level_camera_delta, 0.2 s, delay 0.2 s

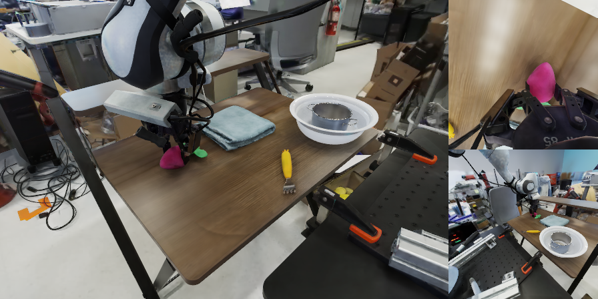R -117 358 485, 0 100 0, -89 0 45, 45. Camera 381, -1 58 82, 100 2 0

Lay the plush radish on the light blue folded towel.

R503455502500500500460
